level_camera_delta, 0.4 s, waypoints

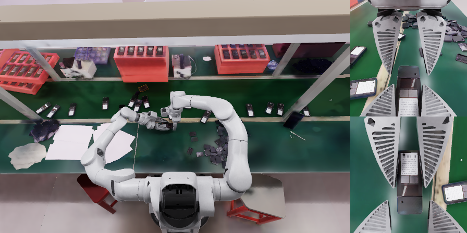R -39 1194 623, -9 100 -1, -8 0 100, 71. L -91 1201 620, 76 64 8, 9 1 -100, 48. Camera 1269, -2 86 50, 100 3 0

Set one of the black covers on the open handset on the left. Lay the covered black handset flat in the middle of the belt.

R520476491500470501501 L505501513500495500486
